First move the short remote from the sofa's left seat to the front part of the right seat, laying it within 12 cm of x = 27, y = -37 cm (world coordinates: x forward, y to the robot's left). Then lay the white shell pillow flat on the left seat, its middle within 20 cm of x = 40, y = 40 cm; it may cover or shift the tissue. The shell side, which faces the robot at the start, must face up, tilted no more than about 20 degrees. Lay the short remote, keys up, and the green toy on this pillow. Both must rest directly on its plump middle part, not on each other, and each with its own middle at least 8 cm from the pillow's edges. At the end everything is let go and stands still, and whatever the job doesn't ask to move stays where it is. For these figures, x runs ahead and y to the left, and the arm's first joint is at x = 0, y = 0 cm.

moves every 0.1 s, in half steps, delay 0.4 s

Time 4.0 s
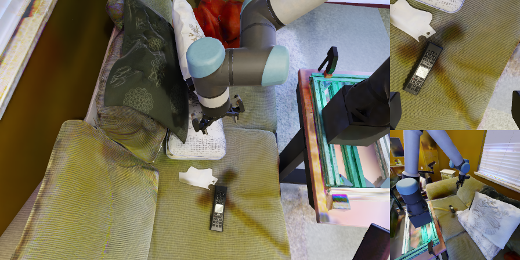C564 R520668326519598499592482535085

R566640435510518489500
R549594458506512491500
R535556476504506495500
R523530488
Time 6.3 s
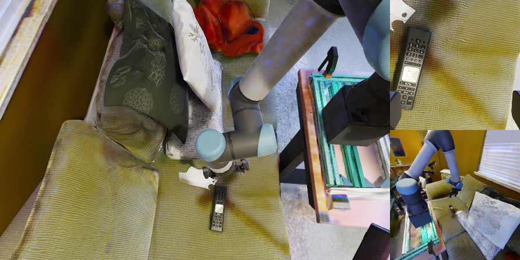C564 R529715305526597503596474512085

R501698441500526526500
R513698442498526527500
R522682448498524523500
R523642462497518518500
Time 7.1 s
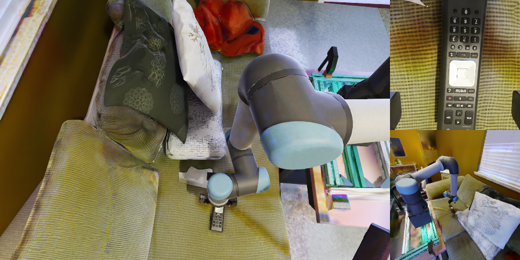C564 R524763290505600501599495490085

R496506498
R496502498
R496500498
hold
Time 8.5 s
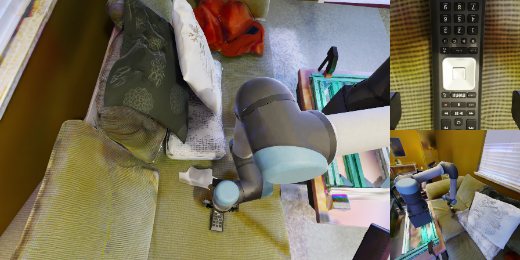C564 R526773288500600500599500486085

R503540512
R502542511
R503542508
R501544506
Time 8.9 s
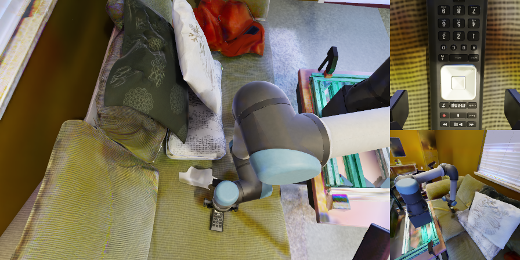C564 R526778289500600500599500486074

R500534504
R500528504
R499520503
R499518503
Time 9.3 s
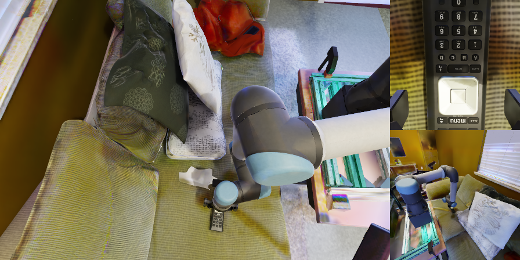C564 R526783290500600500599500486074

R499516503
R499512503500500500460
R499508503500500500460
R499504503500500500460
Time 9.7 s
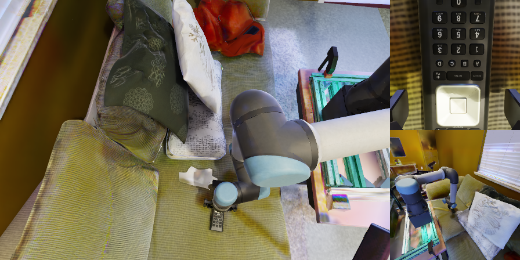C564 R526786290500600500599500486074

R499502503
R499502503500502500460
R501500502500502500460
R502498503500502500460
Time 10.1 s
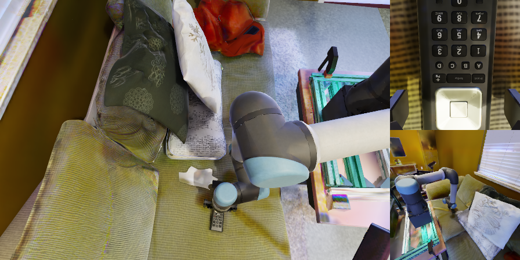C564 R526788290500600500599500486067

R502498503500500500460
hold
hold
hold
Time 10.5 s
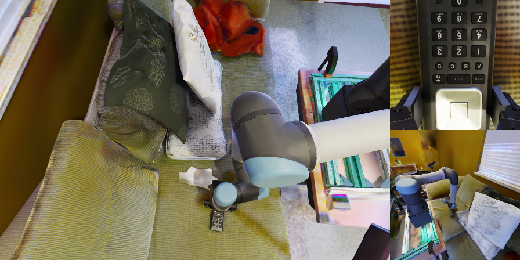C564 R526788290500600500599500486050

hold
R503486501
R500474500
R499462498
R497454499
R496450498
R496448498
R494450499
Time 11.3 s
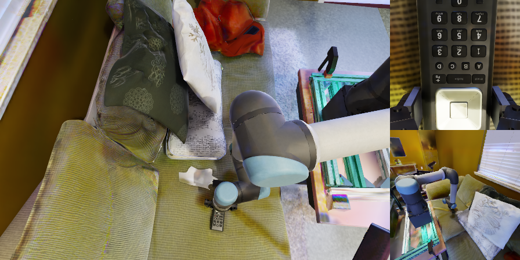C564 R527787291500600500599500486050

R494462499
R497474499
R497484499
R497490499
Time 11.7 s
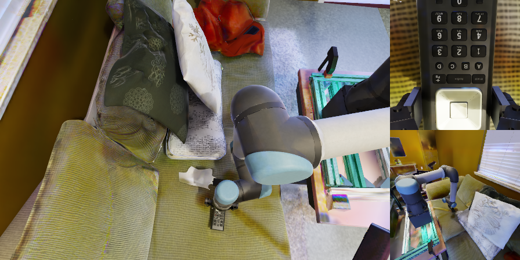C564 R527781291500600500599500486050

R496494498
R494496499
R494496499
R497498499
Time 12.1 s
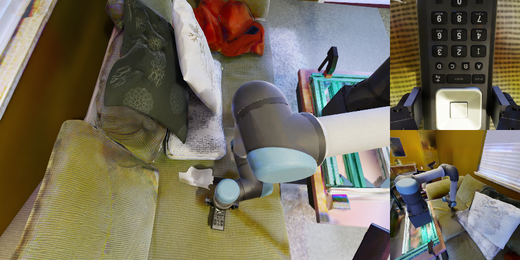C564 R527778291500600500599500486050

hold
hold
hold
hold
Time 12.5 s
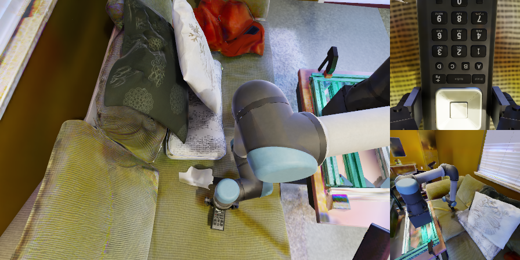C564 R527777291500600500599500486050

R502498511501502497490
R512494542499508494490
R526484587497516488490
R550470636493524478490
R578454678489534471490
R610438703485542465490
R642418708477550460490
R620432658481540469490
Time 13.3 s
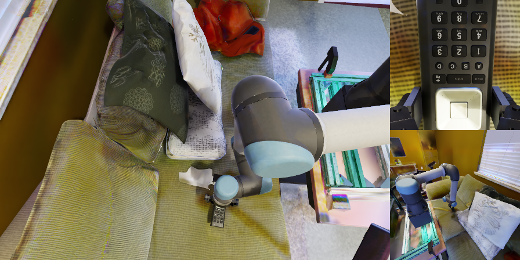C564 R528777295502600499599498483050

R637418643474544469490
R649404622470548471490
R664386605464552473490
R670372583460556473490
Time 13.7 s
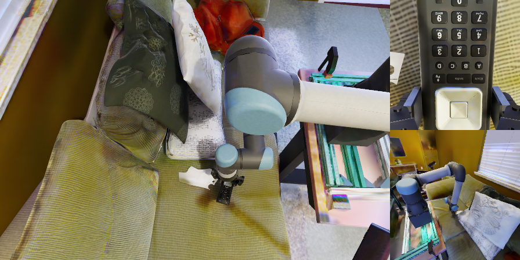C564 R539770318515599493593484468050

R660368556458556479490
R638374529462552484490
R611388511465544489490
R580414500474534493490
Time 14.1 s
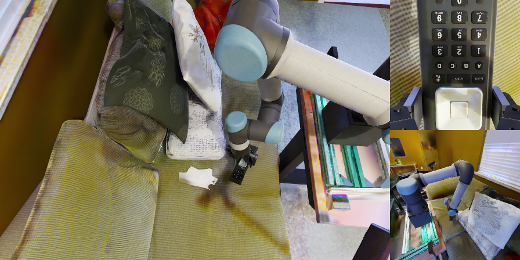C564 R556759335524594478583468454050

R549442495483522496490
R527466495489514497490
R514482496494506499490
R508490497
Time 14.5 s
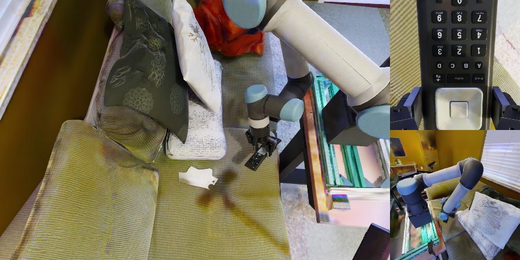C564 R573744340524587458568454444050

R505496497
R505498497
R503498498
hold
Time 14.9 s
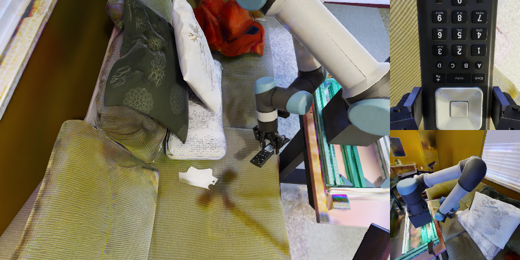C564 R577739340522585451564450441050

hold
hold
hold
R495508510501500502490
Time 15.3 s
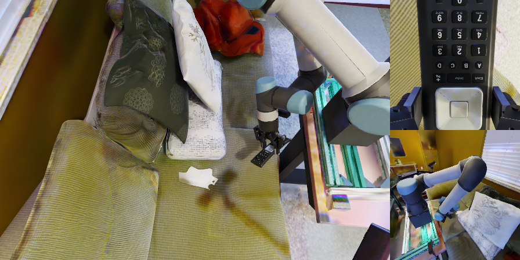C564 R578739340522584451563449442050

R477524538503496508490
R453550584508490516490
R427578640514482527490
R409604701519474535490
R424588673518478529490
R420600715523472533490
R423608758528468534490
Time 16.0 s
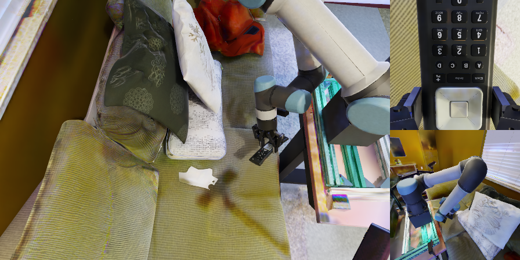C564 R575741344520585452566452442050

R440588714524474527490
R446594760530468529490
R465568697522476520490
R471574740529470520490
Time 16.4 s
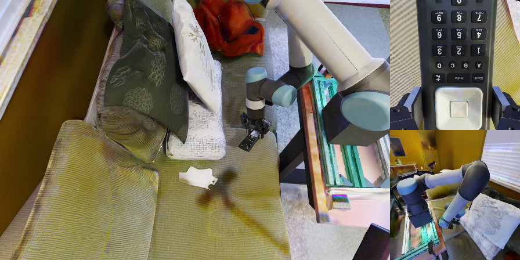C564 R565752366513591460577466446050

R484576776533466519490
R492562729528472515490
R506560755532470513490
R520554759532470510490
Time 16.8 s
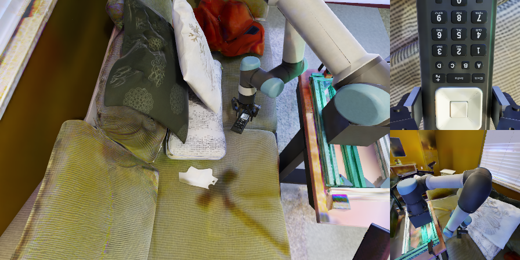C564 R558763394506596471586481453050

R521542704528476506490
R529536701526478505490
R535530676523480502490
R531522644519484500490
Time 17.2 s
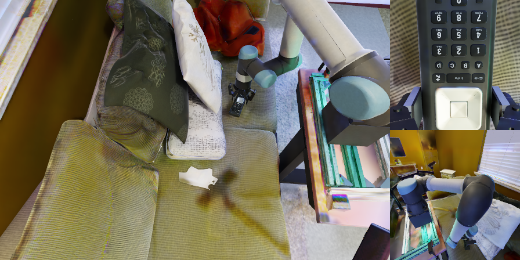C564 R557770423501599484593493463050

R524516603513488499490
R516510563509494499490
R508508532
R505506516
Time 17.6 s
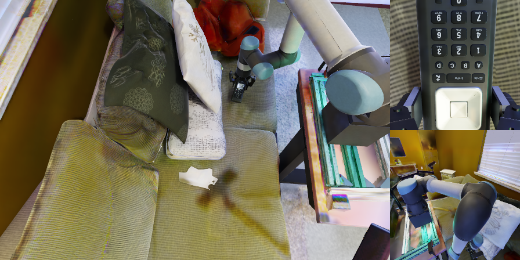C564 R560775448500600495596499472050

R503504508
R500504504
R500504504
hold
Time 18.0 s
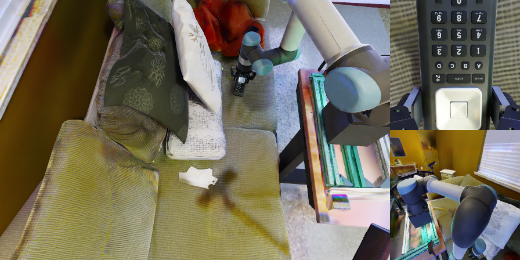C564 R562776457500600500597500475050

hold
hold
hold
hold
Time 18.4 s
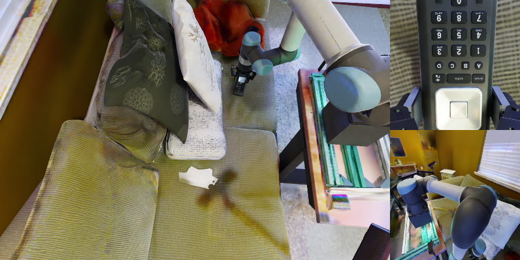C564 R562776458500600500597500475050

R501510502
R501520506
R504532510
R504538514
R504540514498498501490
R504536514
R504530510
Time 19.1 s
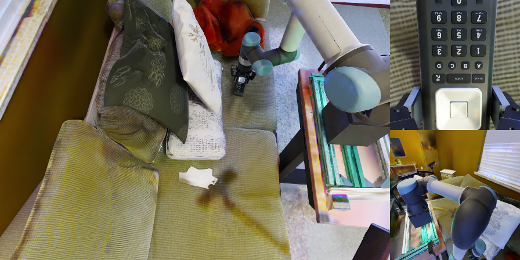C564 R562777458500600500597500475050

R503524505
R501520502
R500516500
R499512498499500498514
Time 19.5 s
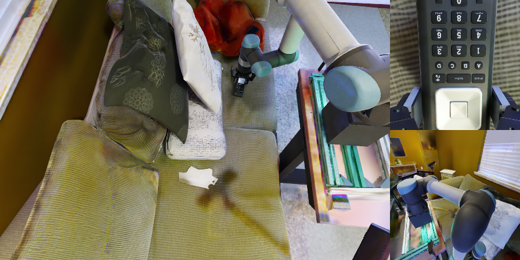C564 R563782460500600500597500476050

R499508498499500498514
R499504498499500498514
R498502497500500500514
R500502496500500500512
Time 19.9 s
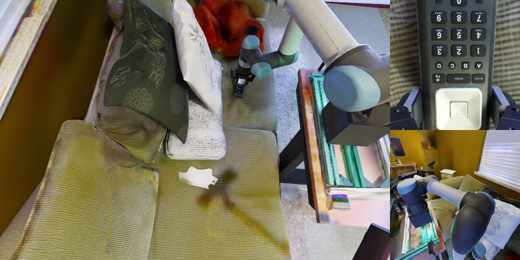C564 R563784461500600500597500476050

R500502496
hold
hold
hold
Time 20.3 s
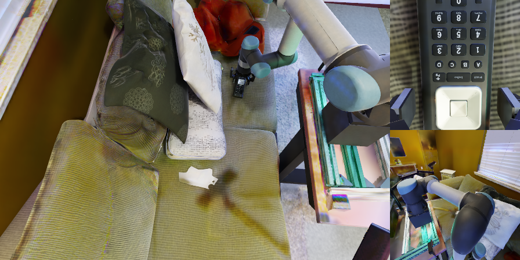C564 R563785461500600500597500476064

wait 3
R500488500498500501521
R500476500498500501521
R498464501500500500521
R500454504500500500521
R499448506500500500508
R500452507
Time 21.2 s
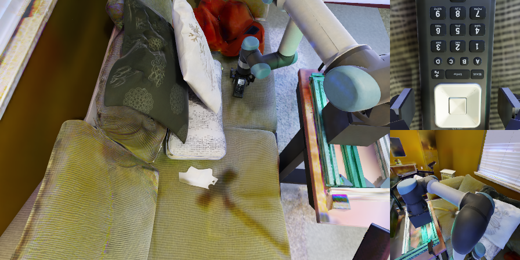C564 R563785460500600500597500476064

R500464507
R500474507
R499484506
R499490506
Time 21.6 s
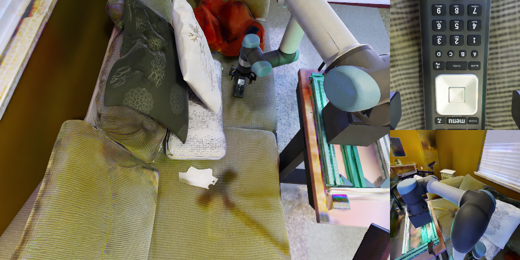C564 R563781460500600499597500476085

R499492506
R500494507
R499494506
R500496504
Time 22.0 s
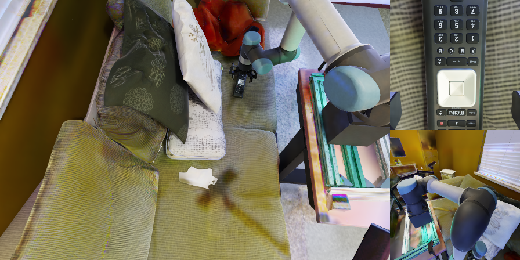C564 R563778460500600499597500476085

R500498504
R501498502
hold
hold
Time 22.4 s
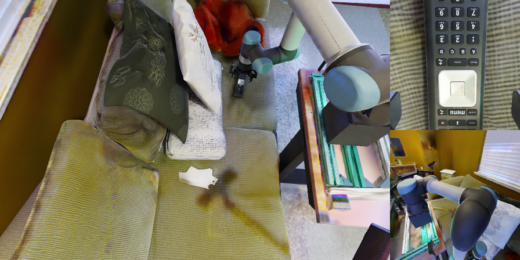C564 R563777460500600499597500476085

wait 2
R497494502
R485470514
R470430531500496500500
R450382545501494502500
R432330557501492502500
R415280560501490502500
R430316546501492502500
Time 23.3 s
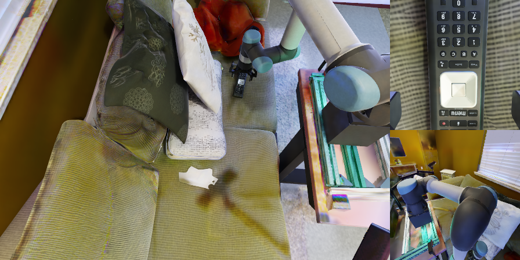C564 R562776461500600499597500476085

R420284538501490502500
R416250524499490503500
R431296515499492503500
R427256501499490503500
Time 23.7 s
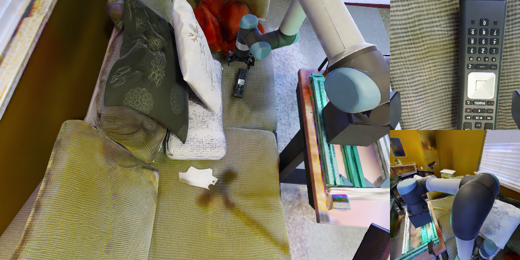C564 R555758468499600500598501479085

R426228480500490504500
R443278477501490502500
R442248456501490502500
R449230433501488502500
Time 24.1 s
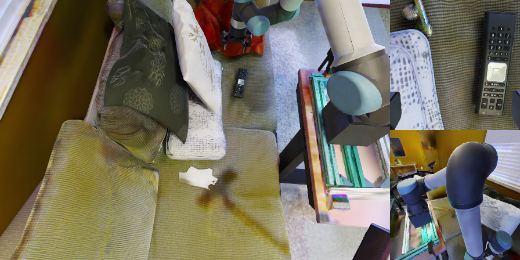C564 R546731472498600500598502483085

R461284442501490502500
R466268420499490503500
R475264403499490503500
R482316419499492503500
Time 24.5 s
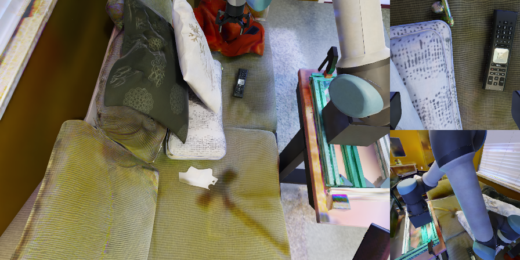C564 R539702470497600500599503487085

R488312406499492503500
R496322399501492502500
R501330396501492502500
R504350401501492502500
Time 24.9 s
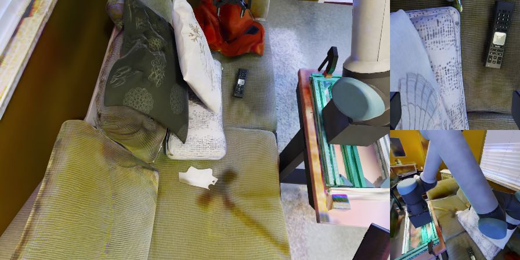C564 R535674462496600500600504491085

R506386419501494502500
R504426443
R502458466
R500480481
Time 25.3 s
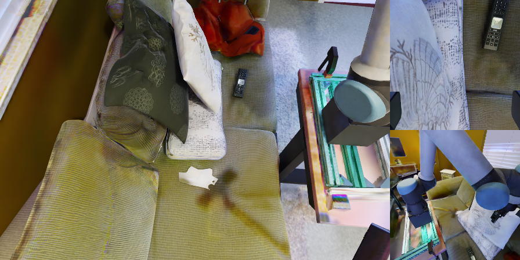C564 R534652451495600500600505494085

R498492489
R499498494
R500500496
R498500497
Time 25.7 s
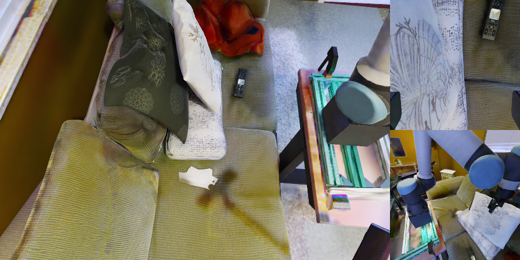C564 R535641443495600501600505496085

hold
hold
hold
hold
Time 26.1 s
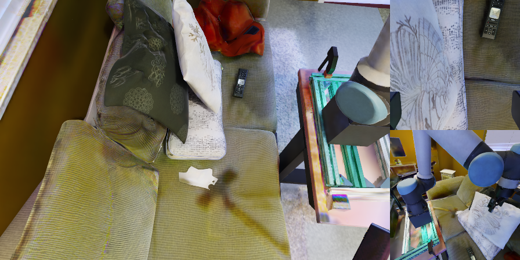C564 R535640443495600501600505496085

hold
R481500500499498498500
R431502496499490494500
R363508484500482486500
R295514466501472478500
R250524439505466474500
R292522443503472479500
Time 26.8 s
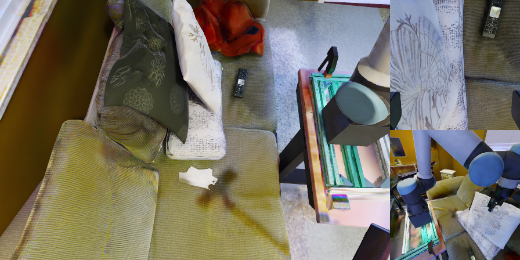C564 R534640442495600500600505497085

R300526429506472480500
R344524435505478485500
R389518451504484488500
R430512468503490493500
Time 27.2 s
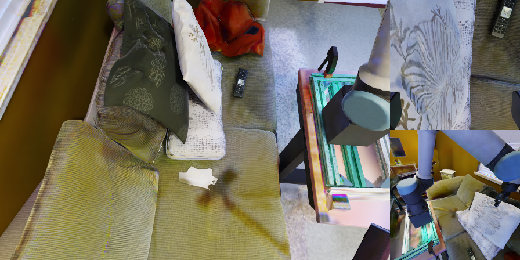C564 R513641439502600500600498506085

R462508484502494496500
R481506493
R492504498
R496502500
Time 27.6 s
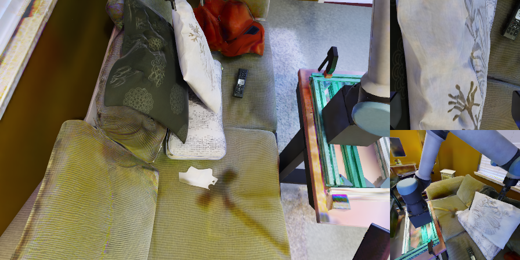C564 R493644431509600503598491516085

hold
hold
hold
hold
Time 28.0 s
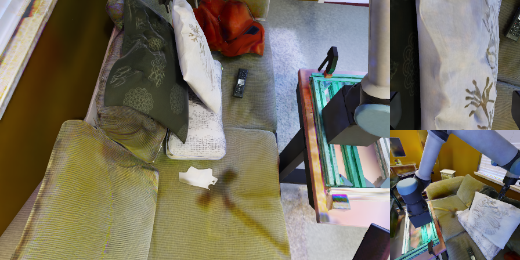C564 R490644429510599503598489518085

hold
R501508509
R499516517
R500524526
R498530532
R499532536
R497534537
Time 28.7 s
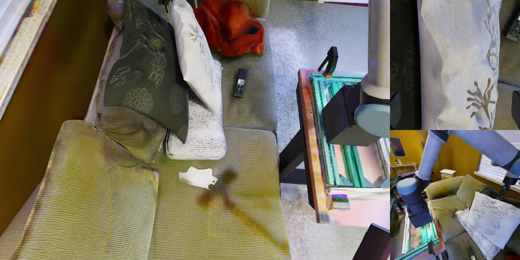C564 R490645430510599504598489518085

R499532536500502500500
R498534532
R500538526
R500542523
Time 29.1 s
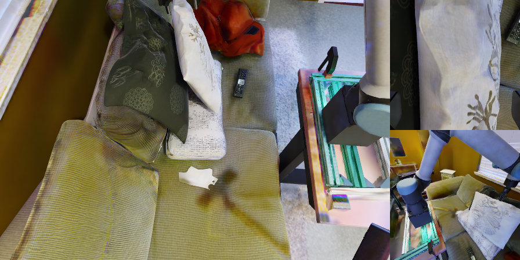C564 R490648433510599504598489518085

R501544521
R503546520
R504548518
R505542516
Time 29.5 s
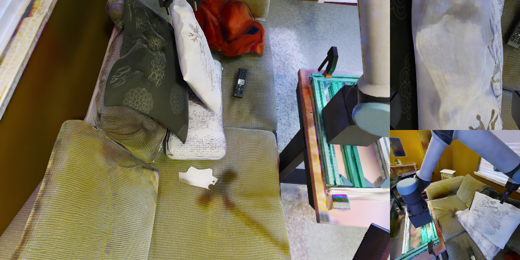C564 R489652436511599503598489517085

R507544512
R507546507
R508548505
R508548505
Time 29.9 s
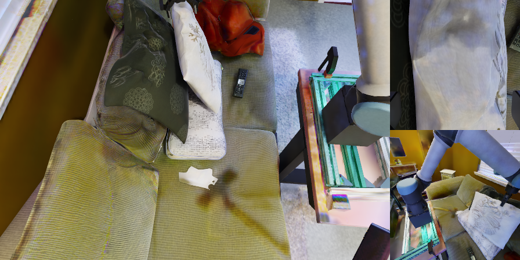C564 R489657438510599504598489517085

R508538502
R508530502
R507524500
R506520501
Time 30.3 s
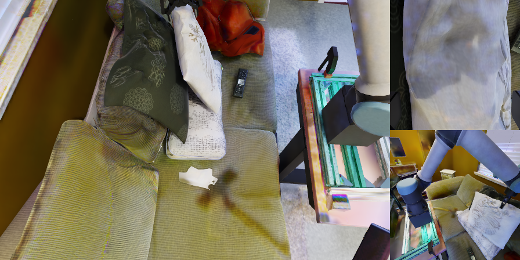C564 R489662440510599504598489517085

R506520501
R506516501499500498460
R504512500499500498460
R504508500499500498460
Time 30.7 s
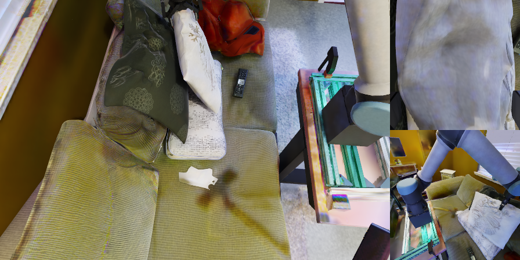C564 R490666440510599504598489517085

R504506500
R504504500500500500460
R504506500498500501460
R504506500498500501460
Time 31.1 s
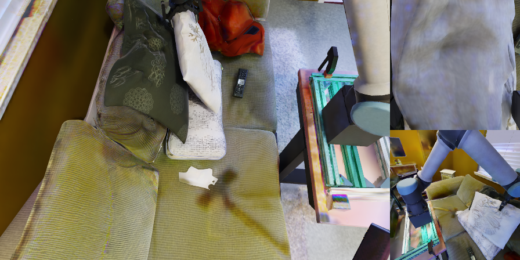C564 R490667440510599504598489517080

R504504500498500501460
R503504498
R503502498
hold
